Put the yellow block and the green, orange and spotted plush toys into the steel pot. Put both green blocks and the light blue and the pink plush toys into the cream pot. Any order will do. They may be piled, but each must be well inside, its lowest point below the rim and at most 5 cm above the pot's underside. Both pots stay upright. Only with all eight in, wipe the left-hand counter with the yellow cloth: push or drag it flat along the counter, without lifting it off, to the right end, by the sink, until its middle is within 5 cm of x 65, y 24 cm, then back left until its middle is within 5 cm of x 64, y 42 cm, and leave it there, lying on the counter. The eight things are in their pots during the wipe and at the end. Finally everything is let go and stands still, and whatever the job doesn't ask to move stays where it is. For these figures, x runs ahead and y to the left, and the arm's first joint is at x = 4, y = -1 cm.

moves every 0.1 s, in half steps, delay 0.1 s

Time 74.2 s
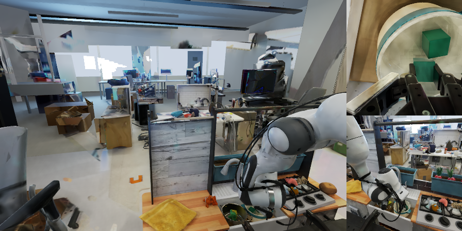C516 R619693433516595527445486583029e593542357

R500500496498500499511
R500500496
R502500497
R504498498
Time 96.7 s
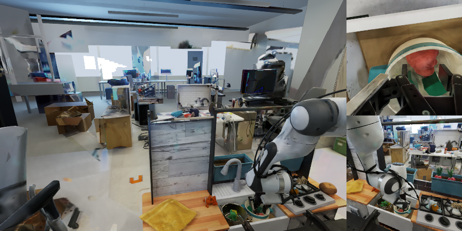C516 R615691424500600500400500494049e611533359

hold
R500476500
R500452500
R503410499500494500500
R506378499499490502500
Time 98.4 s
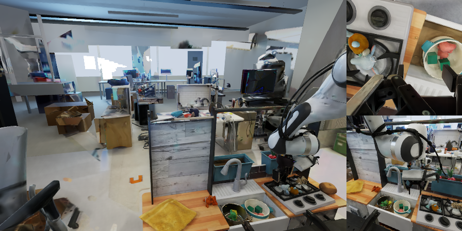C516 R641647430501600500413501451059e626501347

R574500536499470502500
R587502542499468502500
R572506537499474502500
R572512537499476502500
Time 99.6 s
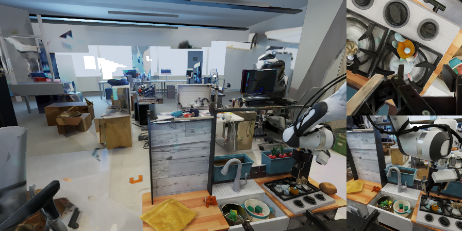C516 R663645436501600500426501432059e637507347

R531518522499488502500
R534518522499488502500
R534518522499488502500
R529516518499490502500
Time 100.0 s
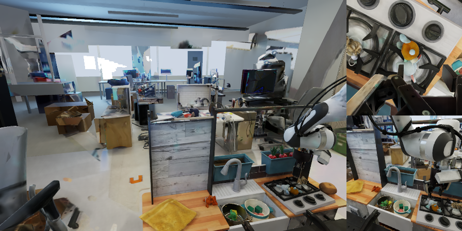C516 R665646437501600500428501430059e638508347

R522514517499490502500
R516514515499492502500
R515512514499492502500
R513512513499492502500
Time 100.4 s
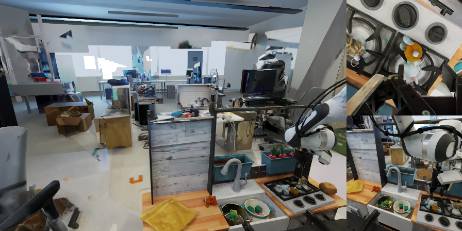C516 R666646438501600500429501430059e639509347

R516512513499494502500
R515510514
R513506513
R507502512
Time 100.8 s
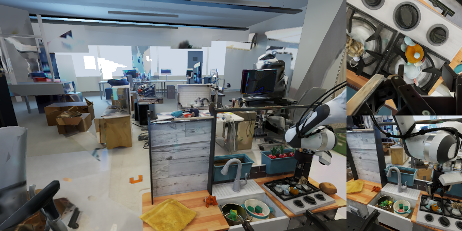C516 R667648438500600500430500428059e640511348

R502498508
R498496503
R497496501
R498496496
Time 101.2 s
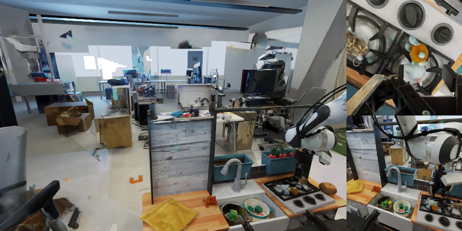C516 R668648440500600500431500428059e641513348

R498498496
R499498494
R499498494
R499498494
R499498494
R499498494
R499498494
R499498494
R498498496
R499496497
R499496497
R501496498
R501496498
R501496498
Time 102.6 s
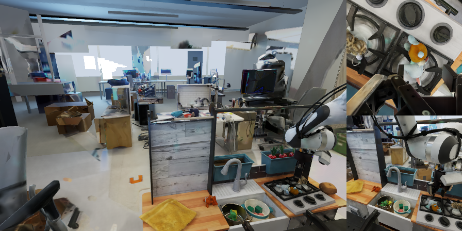C516 R668648439500600500431500428059e641513348

hold
hold
hold
hold
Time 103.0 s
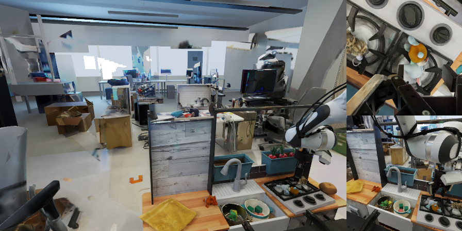C516 R668647439500600500431500428059e641512348

hold
R499526502500504500500
R501550503500506500500
R500572504500506500500
R501586510
R503586518
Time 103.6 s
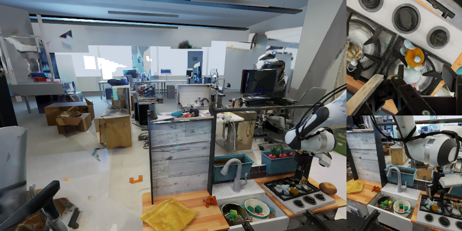C516 R668651437500600498430498429059e640514348

R505578525504504500500
R508556529506504499500
R508548531506504499500
R508540531506502499500
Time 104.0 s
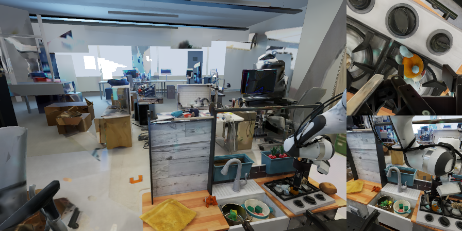C516 R667660435500600497429498429059e641520350

R507540530506502499500
R506540528506502499500
R507540526507502500500
R507536526506502502500
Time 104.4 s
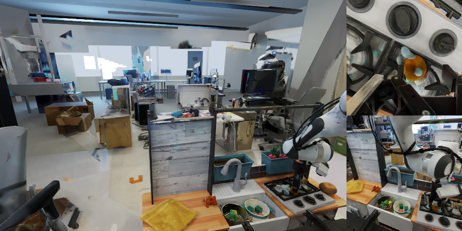C516 R667663436500600497429498429059e641523351

R507534526
R507534526
R506530523
R506528523
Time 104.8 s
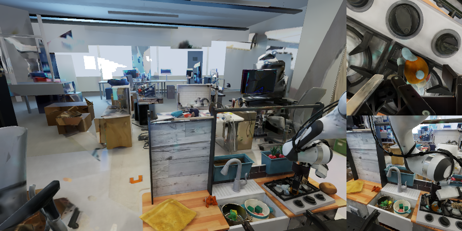C516 R667666436500600497429498430059e641525351

R506524523
R506520523
R506520523
R505518522
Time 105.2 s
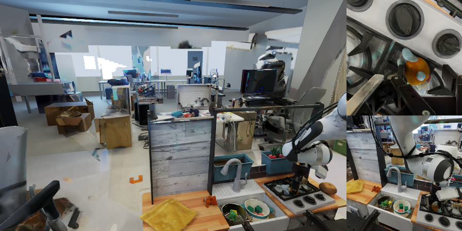C516 R667666437500600497429498430059e641526352

R504518519504502500460
R502514516504502500460
R502508511503500502460
R498500506502500501460
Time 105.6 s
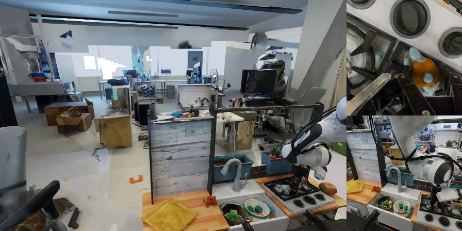C516 R668669439500600499429500430034e641529352

R498496503502500501467
R498496499500500500469
R497496498500500500469
R497496498500498500469
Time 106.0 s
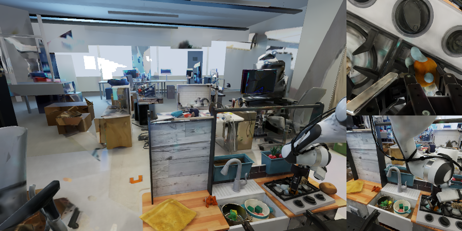C516 R668669440500600500428500430031e641530352

R497496498
R497496498
R498496496
R498496496
R498498496
R498498496
R499498494
R500498496
R500498496
R500498496
R499498494
R500498496
R500496496
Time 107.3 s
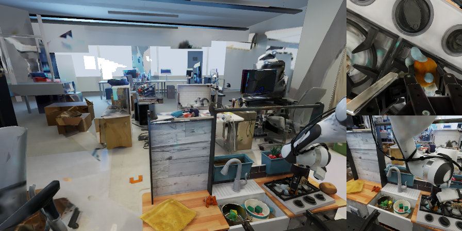C516 R668669440500600500429500430031e641530352

R499498497
hold
hold
hold
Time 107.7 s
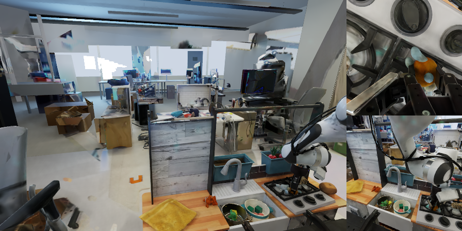C516 R668669439500600500429500430031e641529352

hold
R502476501
R502452501
R491414496500510500490
R478384493499520502490
R450396482497530501490
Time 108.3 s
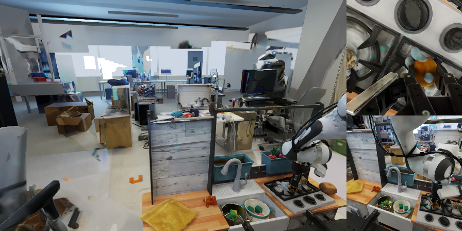C516 R668663440501600501428501430031e640524351

R421420471496534502490
R410450463494534501490
R403478459494532501490
R408494462496532500490
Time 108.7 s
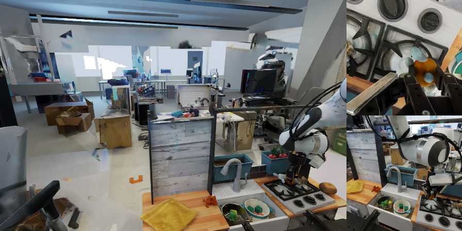C516 R656651438499600500419500442031e635511350

R410502466498532499490
R410504470499532497490
R410502473499530497490
R409500475499530497490
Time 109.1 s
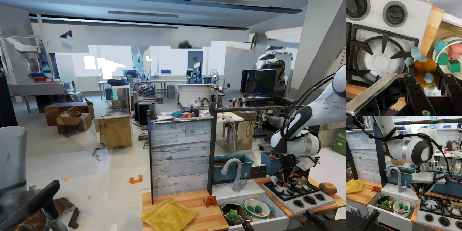C516 R644652434499600499413499451031e628507350

R408500477501530498490
R410502478501530498490
R411504479501532498490
R416520482501534498490
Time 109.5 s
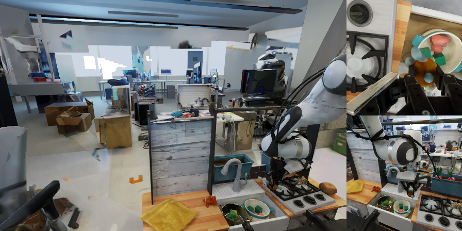C516 R627653429499600499407499464031e619504350

R423536484501534498490
R428548487501534498490
R445570493501534498490
R461590501501532498490
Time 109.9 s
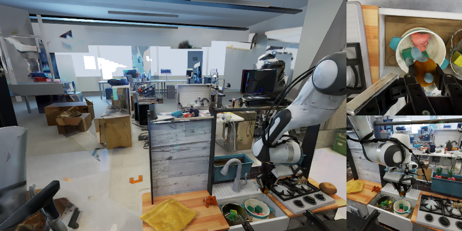C516 R616657425499600499402499478031e613505351

R474604507501532498490
R484614514501530498490
R488616523502530497490
R489606528502526497490
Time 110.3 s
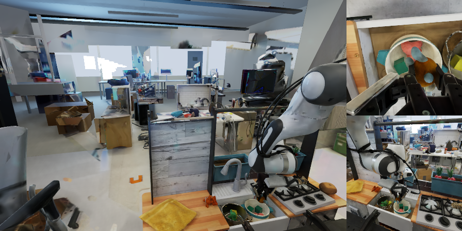C516 R612670422499600498400499491031e609513354

R491596532502518497490
R491584532503512499490
R493572533503508499490
R494562532503506499490
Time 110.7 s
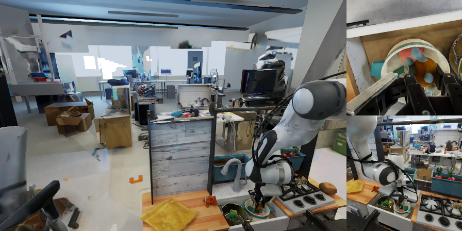C516 R612679422500600498400500497031e608521357

R495548530503506499490
R494544527503506499490
R494540527
R494540525
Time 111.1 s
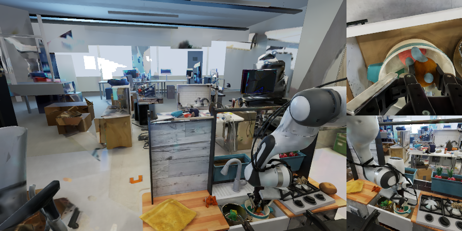C516 R612684423500600498400500497031e608526358

R494542525
R495542523
R495542523
R495536523
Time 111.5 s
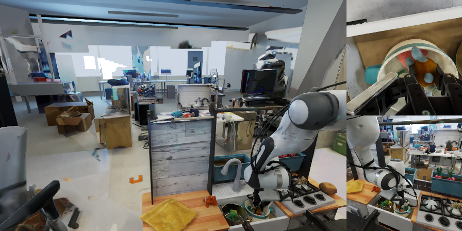C516 R612687423500600498400500497031e608528358

R495530523
R495524523
R494522520
R494518520
